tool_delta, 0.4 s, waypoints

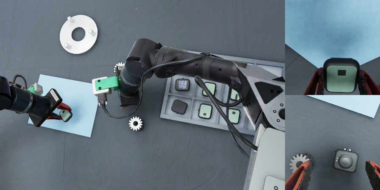R -215 753 122, -46 87 -18, -17 11 98, 58. L -411 786 76, 25 96 -11, 72 -11 69, 36. Camera 852, -21 97 15, 98 21 0

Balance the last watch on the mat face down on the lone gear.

R484504433506566502501 L464579468463457537488
